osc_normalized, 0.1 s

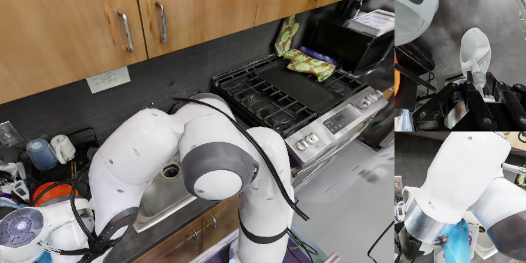R 306 602 260, 26 39 -88, -83 56 0, 29. Camera -93 278 972, 58 -37 -72, -54 -84 0

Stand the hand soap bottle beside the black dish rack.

[-0.002, -0.006, 0.001, -0.004, 0.002, -0.002, -0.26]
